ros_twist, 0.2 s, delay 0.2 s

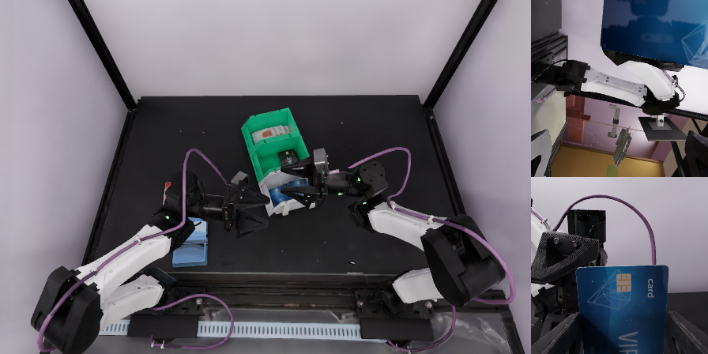R 226 -14 294, 0 99 12, 100 0 -3, 53. L 152 38 271, -8 -100 -3, 19 -5 98, 86. Camera -170 11 970, 51 3 -86, 2 -100 -2

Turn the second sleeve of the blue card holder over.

right_twist: {linear: {x: -0.002, y: 0.001, z: 0.002}, angular: {x: 0.00, y: 0.00, z: 0.00}}
right_gripper: {position: 0.051}
left_twist: {linear: {x: -0.004, y: -0.034, z: -0.009}, angular: {x: 0.03, y: 0.03, z: -0.04}}
left_gripper: {position: 0.087}
